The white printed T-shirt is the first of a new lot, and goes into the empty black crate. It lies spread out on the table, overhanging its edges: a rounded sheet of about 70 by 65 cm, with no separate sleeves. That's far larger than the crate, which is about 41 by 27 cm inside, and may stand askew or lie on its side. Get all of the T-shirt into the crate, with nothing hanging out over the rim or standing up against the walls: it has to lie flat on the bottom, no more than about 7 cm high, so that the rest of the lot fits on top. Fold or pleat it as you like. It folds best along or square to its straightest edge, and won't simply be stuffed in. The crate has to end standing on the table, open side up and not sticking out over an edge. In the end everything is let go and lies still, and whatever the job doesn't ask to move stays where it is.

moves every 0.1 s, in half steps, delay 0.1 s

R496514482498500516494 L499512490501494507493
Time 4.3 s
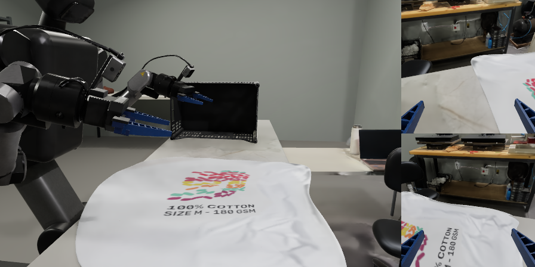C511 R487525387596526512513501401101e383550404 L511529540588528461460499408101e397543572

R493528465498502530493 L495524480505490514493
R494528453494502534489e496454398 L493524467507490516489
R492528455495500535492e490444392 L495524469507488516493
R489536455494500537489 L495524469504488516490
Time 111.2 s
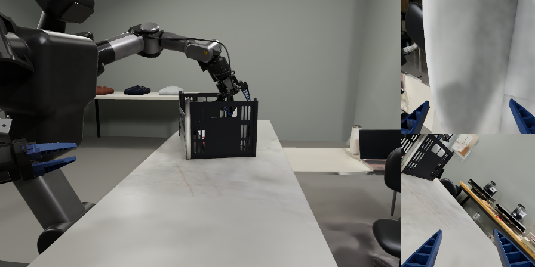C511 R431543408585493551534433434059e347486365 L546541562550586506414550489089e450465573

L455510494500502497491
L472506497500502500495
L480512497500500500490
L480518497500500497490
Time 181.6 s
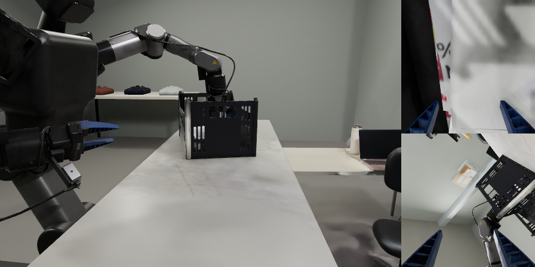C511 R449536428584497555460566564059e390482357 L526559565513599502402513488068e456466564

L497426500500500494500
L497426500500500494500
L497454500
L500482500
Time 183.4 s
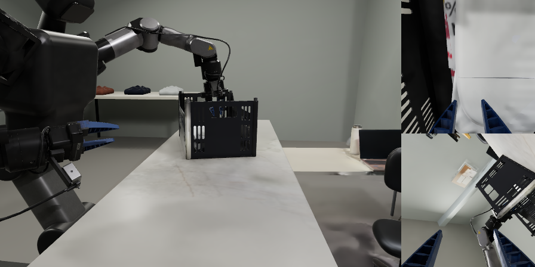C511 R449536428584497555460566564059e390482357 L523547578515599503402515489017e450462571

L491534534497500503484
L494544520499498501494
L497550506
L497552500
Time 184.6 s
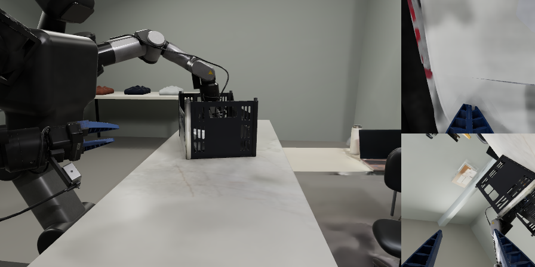C511 R449536428584497555460566564059e390482357 L521572583514599502402515487000e453473572

L472508494499502504500
L476506495
L476506495
L473506495501500504500
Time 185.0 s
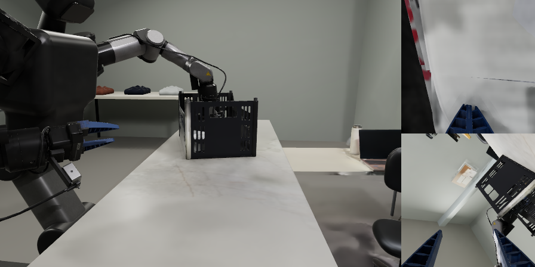C511 R449536428584497555461566564059e390482357 L518572582514599502402514488000e452472574

L475506497
L485506496
L485506496
L482506495499500504500
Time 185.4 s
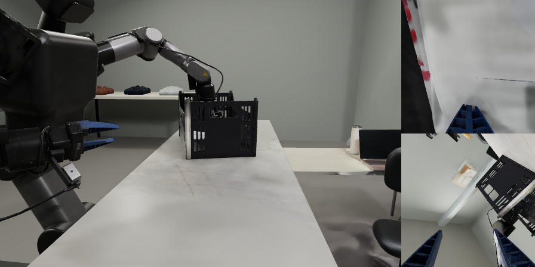C511 R449536428584497555461566564059e390482357 L515573582513599502402513488000e451470575

L480506497
L477506497
L482506498
L487506498
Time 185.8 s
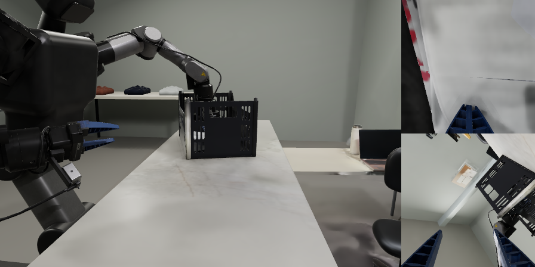C511 R449536428584497555460566564059e390482357 L513573582512599502401512488000e450469576

L493506498
L493506498
L493506498
L493506498
L493506498
L494504500
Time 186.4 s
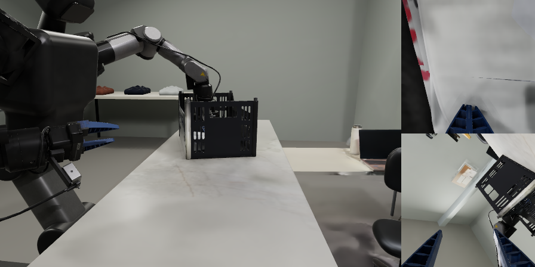C511 R449536428584497555461566564059e390482357 L512573582512599502401512488000e449469576

L496504499
L497502500
hold
hold
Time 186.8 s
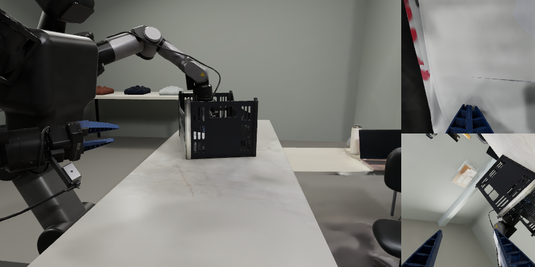C511 R449536428584497555461566564059e390482357 L512573582511599502401511488000e449468576

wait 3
L497490497
L496480496
L499470499
L503468500
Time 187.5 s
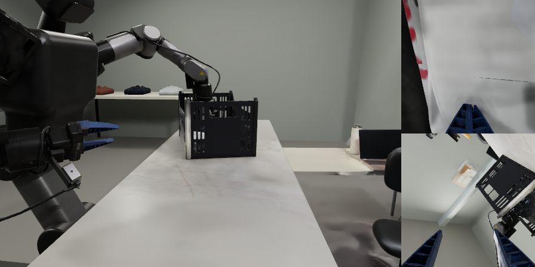C511 R449536428584497555461566564059e390482357 L510571581510600502401510488000e448467576

L508464500
L510464499
L511454497500500494514
L511444497500500494506
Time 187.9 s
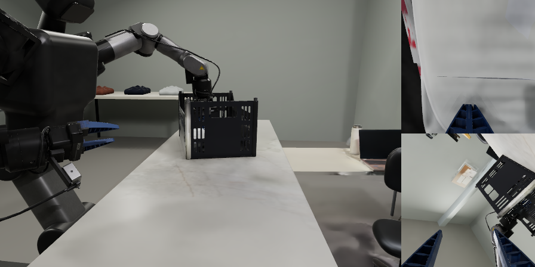C511 R449536428584497555461566564059e390482357 L510566581509600502401509488002e446464577

L513420493500500492508
L514400489500500489500
L513388485500500486515
L512388486500500486511
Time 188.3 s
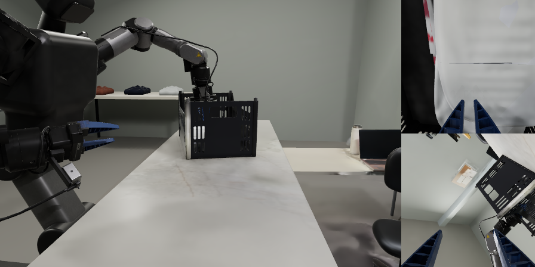C511 R449536428584497555461566564059e390482357 L510548580513599503402514488016e439458580

L507384485500502480518
L506380486500502477513
L502378484500502475521
L502376484500500472514
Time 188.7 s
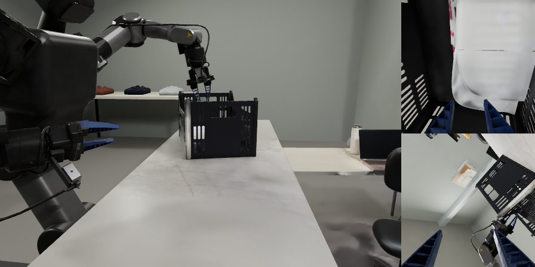C511 R449536428584497555461566564059e390482357 L508527578524597505404525488039e429454585

L499374482500502472521
L499372482500502472514
L504418487499502482508
L507466493497502491500
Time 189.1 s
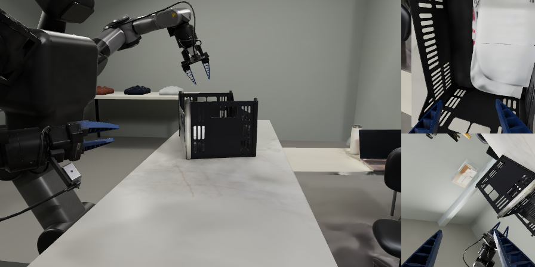C511 R449536428584497555461566564059e390482357 L507506575538592506408539490060e422454590

L506492500
L506492500
L506492500
L506492500
L504492499
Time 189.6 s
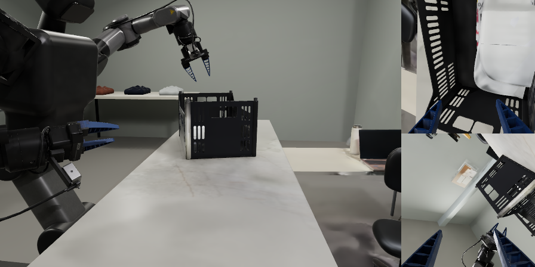C511 R449536428584497555461566564059e390482357 L507506576538592505408539489060e421454590

L504494499
L503496500
hold
hold
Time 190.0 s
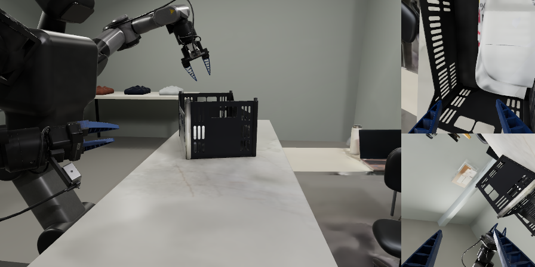C511 R449536428584497555461566564059e390482357 L508505576539592505409539489060e421454590

hold
hold
hold
hold
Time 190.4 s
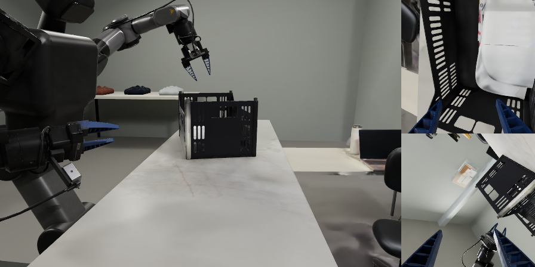C511 R449536428584497555461566564059e390482357 L508505576539592505409540489060e421454590

hold
hold
hold
hold
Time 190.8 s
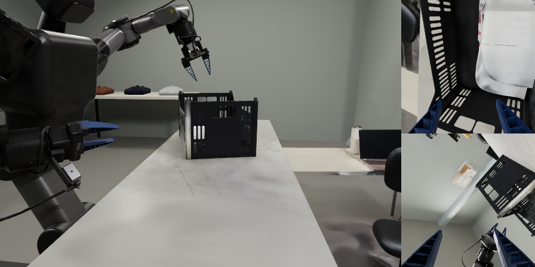C511 R449536428584497555461566564059e390482357 L508505576539592505409540489060e421454590

hold
hold
hold
hold
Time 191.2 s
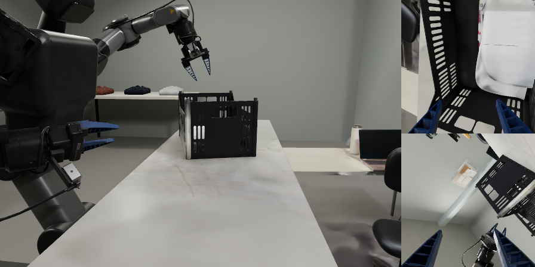C511 R449536428584497555461566564059e390482357 L508505576539592505409540489060e421454590

done
